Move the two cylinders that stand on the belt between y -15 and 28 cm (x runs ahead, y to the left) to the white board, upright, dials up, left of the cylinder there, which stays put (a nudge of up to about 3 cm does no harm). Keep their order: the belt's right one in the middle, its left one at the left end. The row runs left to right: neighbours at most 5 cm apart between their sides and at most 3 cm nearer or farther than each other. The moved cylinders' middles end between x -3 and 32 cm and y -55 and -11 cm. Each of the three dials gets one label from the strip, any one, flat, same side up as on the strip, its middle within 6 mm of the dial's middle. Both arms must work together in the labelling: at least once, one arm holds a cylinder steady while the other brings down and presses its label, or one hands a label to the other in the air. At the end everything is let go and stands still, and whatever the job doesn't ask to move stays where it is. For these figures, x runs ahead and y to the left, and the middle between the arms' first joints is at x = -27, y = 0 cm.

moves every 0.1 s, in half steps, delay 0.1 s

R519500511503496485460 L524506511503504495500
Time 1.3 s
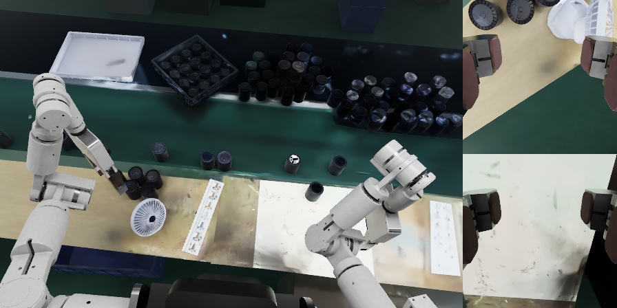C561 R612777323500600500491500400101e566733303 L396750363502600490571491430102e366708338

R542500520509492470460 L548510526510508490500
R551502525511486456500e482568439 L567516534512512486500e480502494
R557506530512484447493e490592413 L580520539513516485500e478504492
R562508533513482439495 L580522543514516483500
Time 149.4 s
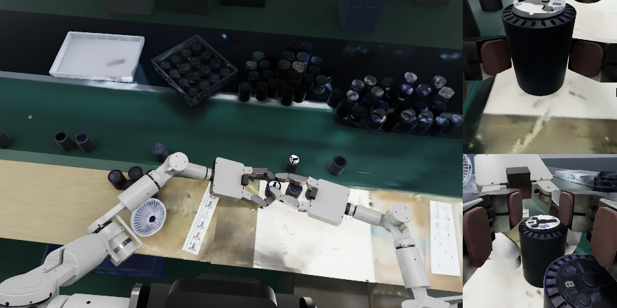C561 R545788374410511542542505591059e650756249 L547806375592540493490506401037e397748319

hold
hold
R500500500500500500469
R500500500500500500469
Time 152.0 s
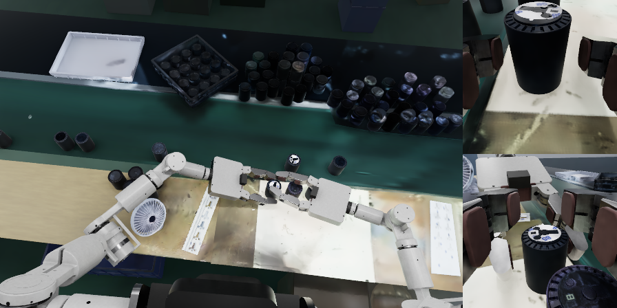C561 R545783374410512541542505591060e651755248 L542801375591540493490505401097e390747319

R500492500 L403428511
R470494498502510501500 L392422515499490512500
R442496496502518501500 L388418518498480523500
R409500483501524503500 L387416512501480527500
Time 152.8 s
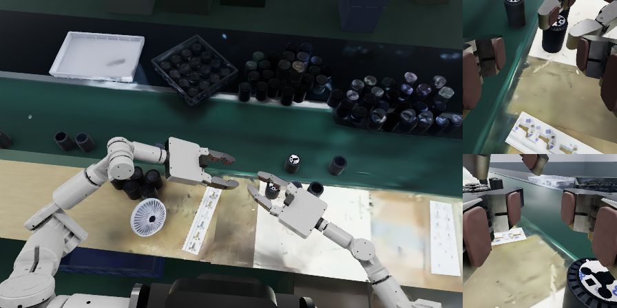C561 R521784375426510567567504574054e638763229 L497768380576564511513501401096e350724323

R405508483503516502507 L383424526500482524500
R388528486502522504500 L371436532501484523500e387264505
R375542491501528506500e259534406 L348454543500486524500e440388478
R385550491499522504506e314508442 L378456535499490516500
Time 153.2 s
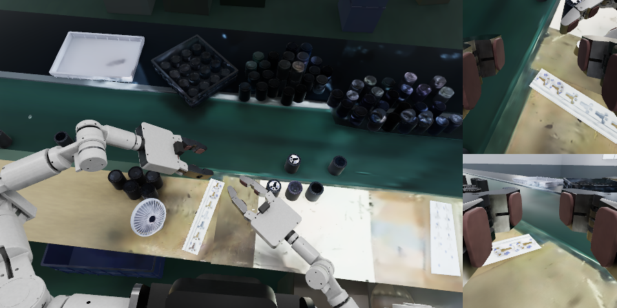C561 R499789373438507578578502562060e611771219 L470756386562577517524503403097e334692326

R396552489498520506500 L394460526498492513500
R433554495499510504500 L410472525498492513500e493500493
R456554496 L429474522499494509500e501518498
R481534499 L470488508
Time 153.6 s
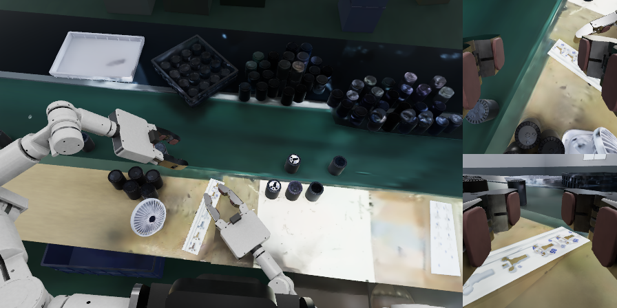C561 R483801372444506583583505555061e592773216 L451749391554582519528503404095e331688324

R493508500 L493496503
hold
R500500500500500500505
hold
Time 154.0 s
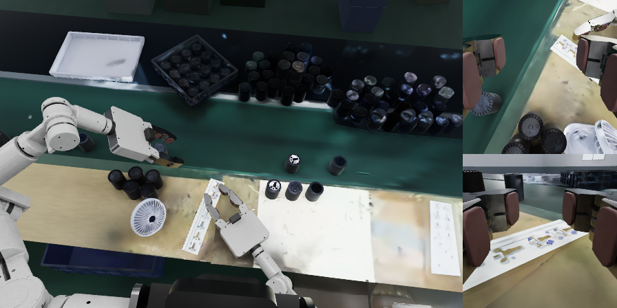C561 R483802372444506583583504556057e594774219 L449749391554582519529503404096e331689324

hold
R500500500500500500507
hold
hold
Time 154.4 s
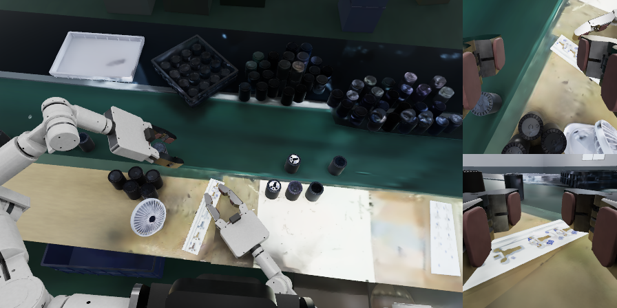C561 R483802372444506583583504556054e594774219 L449749391554582519529503404098e331689324

R500500500500502500506
hold
hold
R500500500500500500505
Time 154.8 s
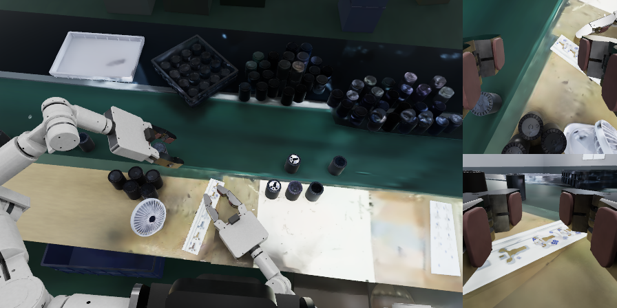C561 R482802371444506583583504556059e594774219 L449749391554582519529503404094e331689324

hold
hold
hold
R500500500500500500505
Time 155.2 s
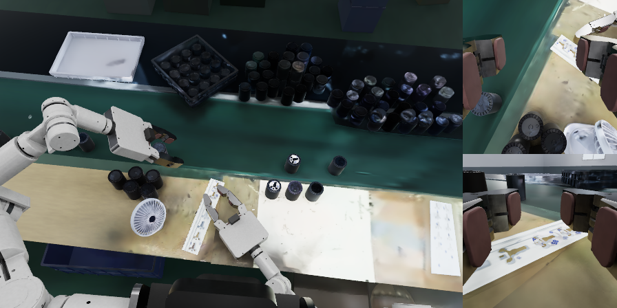C561 R482802371444506583583504556061e594774219 L449749391554582519529503404097e331689324

hold
hold
R500500500500500500505
hold
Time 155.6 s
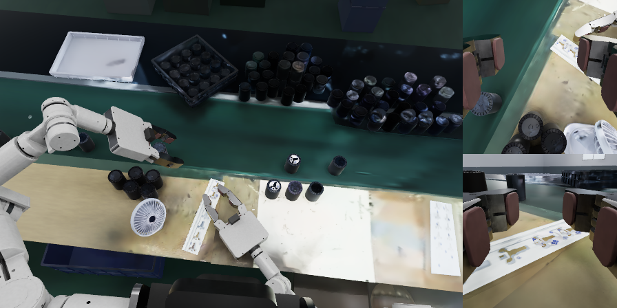C561 R482802371444506583583504556058e594774219 L449749391554582519529503404097e331689324

hold
R500500500500500500507
hold
hold
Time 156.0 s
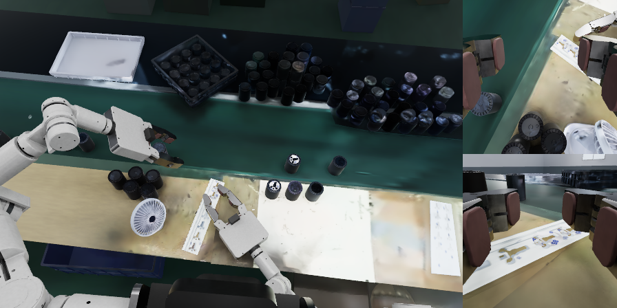C561 R482802371444506583583504556055e594774219 L449749391554582519529503404094e331689324

hold
hold
hold
hold
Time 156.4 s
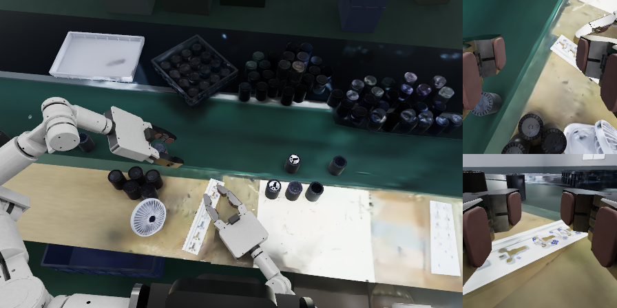C561 R482802371444506583583504556055e594774219 L449749391554582519529503404097e331689324

R502500501500500500506
hold
hold
R500500500500500500507
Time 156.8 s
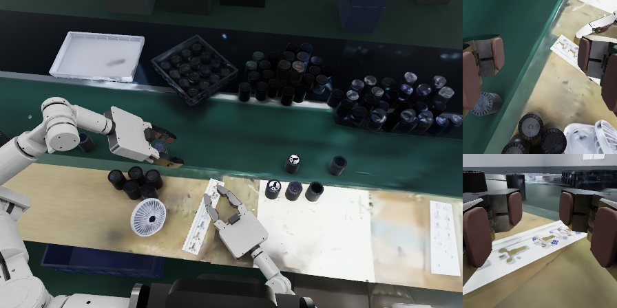C561 R482802371444506583583504556061e594774219 L449749391554582519529503404097e331689324

hold
hold
R500500500500500500505
hold
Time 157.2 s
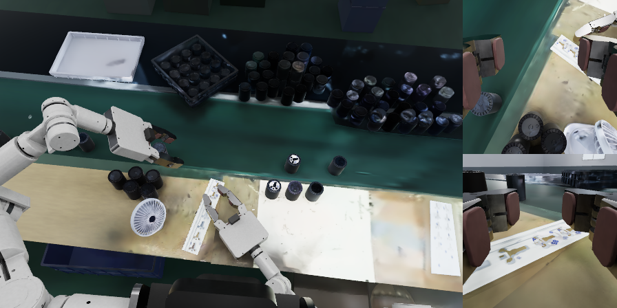C561 R482802371444506583583504556060e594774219 L449749391554582519529503404094e331689324

hold
hold
hold
hold
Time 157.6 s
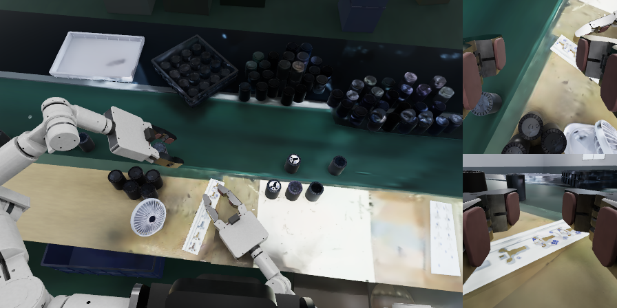C561 R482802371444506583583504556056e594774219 L449749391554582519529503404097e331689324

hold
R500500500500500500506
hold
hold
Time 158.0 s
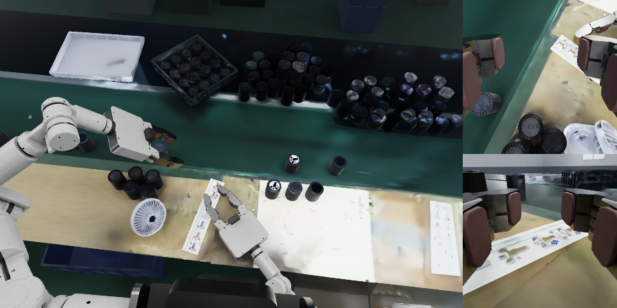C561 R482802371444506583583504556054e594774219 L449749391554582519529503404097e331689324

R500500500500500500507
hold
hold
R500500500500500500507
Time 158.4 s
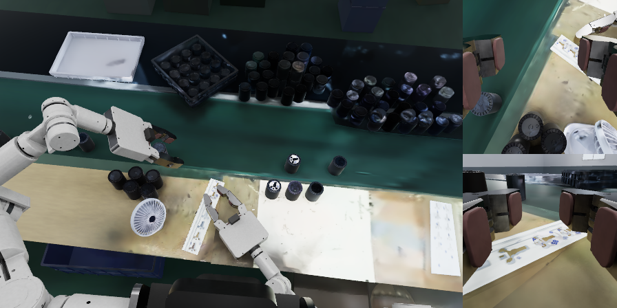C561 R482802371444506583583504556060e594774219 L449749391554582519529503404094e331689324

hold
hold
R500500500500500500505
hold
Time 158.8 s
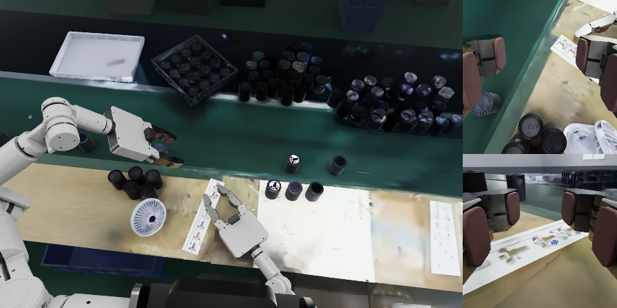C561 R482802371444506583583504556060e594774219 L449749391554582519529503404098e331689324

hold
hold
hold
hold
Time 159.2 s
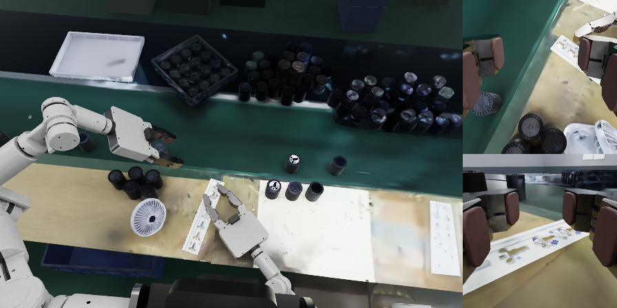C561 R482802371444506583583504556056e594774219 L449749391554582519529503404097e331689324

hold
R500500500500500500505
hold
hold
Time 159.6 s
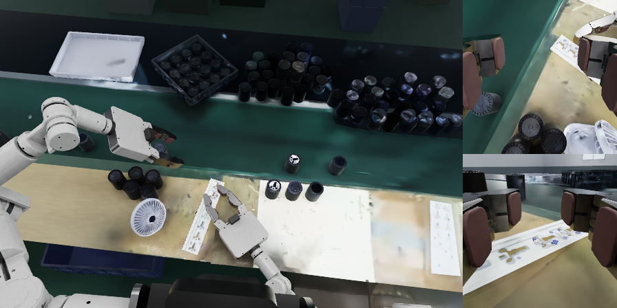C561 R482802371444506583583504556054e594774219 L449749391554582519529503404094e331689324

R500500500500500500507
hold
hold
R500500500500500500505
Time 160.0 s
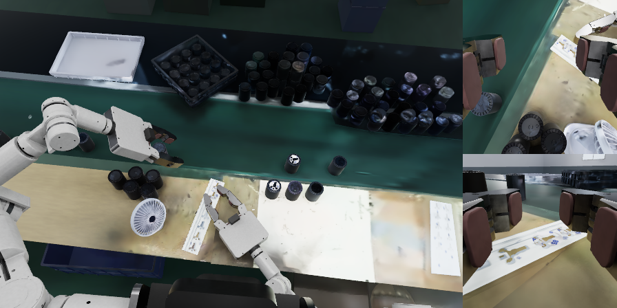C561 R482802371444506583583504556059e594774219 L449749391554582519529503404098e331689324

hold
hold
R505518503
R510534507
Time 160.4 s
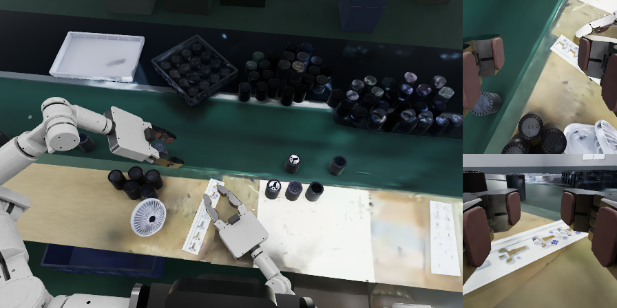C561 R483803372445506583583505555061e595774221 L449749391554582519529503404097e331689324

R509538504
R505530503
R502516501501498498506
R500504500
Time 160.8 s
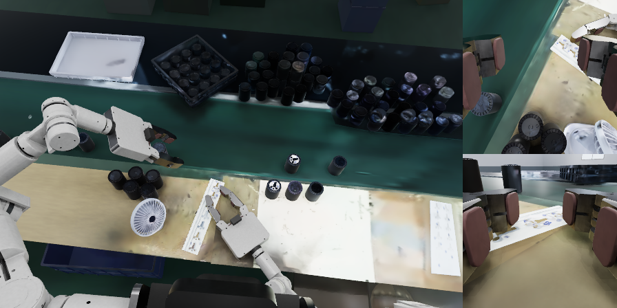C561 R484809373444506583583504556058e600775226 L449749391554582519529503404094e331689324

hold
R500500500500500500507
hold
hold
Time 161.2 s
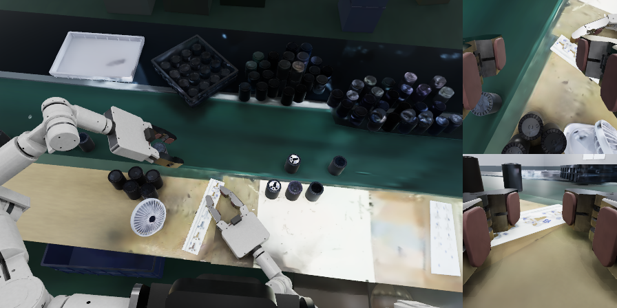C561 R484809373444506583583504556055e601775227 L449749391554582519529503404097e331689324

R500500500500500500505
hold
hold
hold
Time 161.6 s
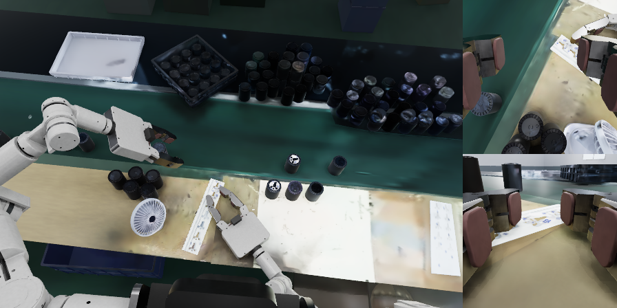C561 R484809373444506583583504556057e601775227 L449749391554582519529503404098e331689324

R500500500500500500505
hold
hold
R500500500500500500506
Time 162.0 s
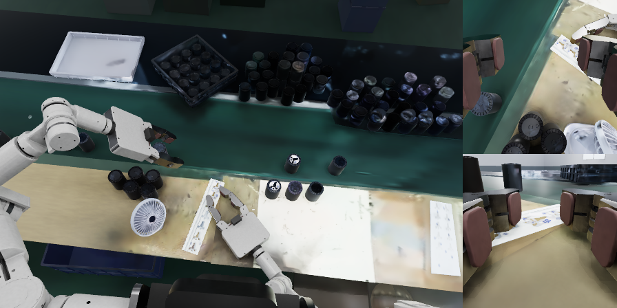C561 R484809373444506583583504556061e601775227 L449749391554582519529503404095e331689324

hold
hold
R500500500500500500505
hold
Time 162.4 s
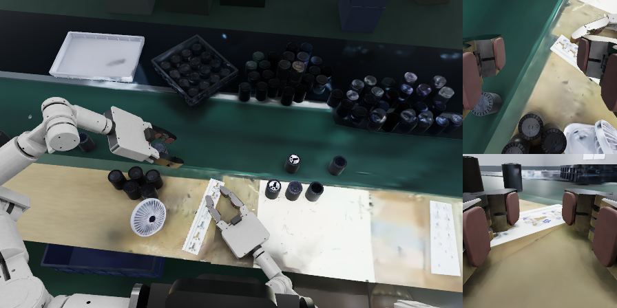C561 R484809373444506583583504556059e601775227 L449749391554582519529503404094e331689324

hold
hold
R500500500500500500505
hold
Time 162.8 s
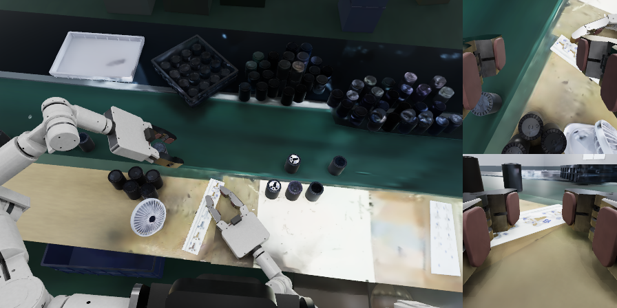C561 R484809373444506583583503556057e601775227 L449749391554582519529503404098e331689324

hold
R500500500500500500506
hold
hold
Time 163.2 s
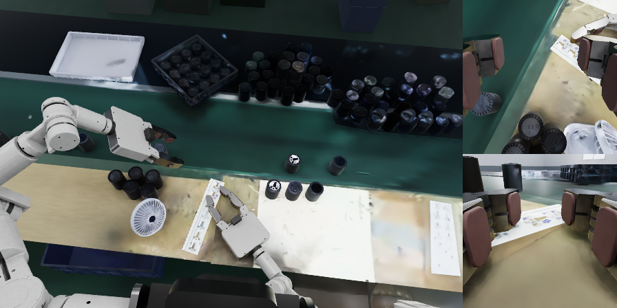C561 R484809373444506583583504556055e601775227 L449749391554582519529503404095e331689324

R500500500500500500506
hold
R500502500
R498504499
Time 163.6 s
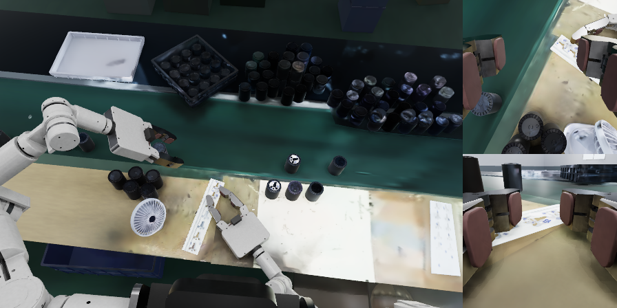C561 R484809373444506583583504556057e601775227 L449749391554582519529503404095e331689324

R497504498
R497502498
R499502502
R500504500500500500506
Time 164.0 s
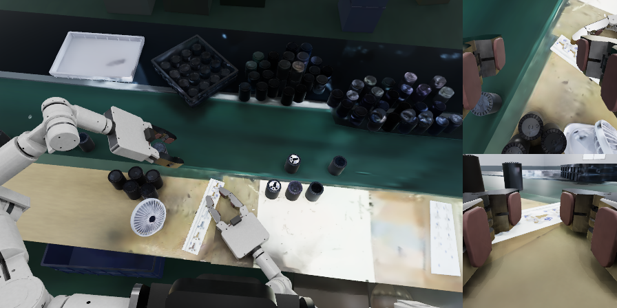C561 R484810372444506583583503556060e601775227 L449749391554582519529503404098e331689324

hold
R500502500
R500504500
R500504500e492500494
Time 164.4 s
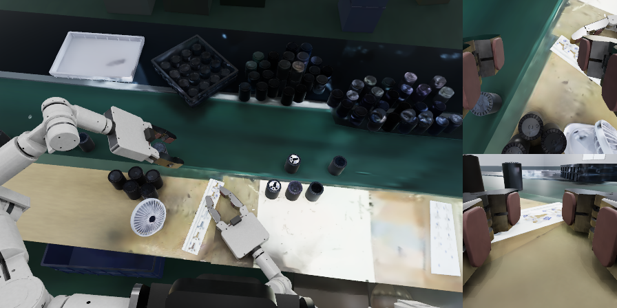C561 R484810373444506583583504556055e601775228 L449749391554582519529503404095e331689324

R498504499500500500505e492500494
R498504499
R500504500
R500504500
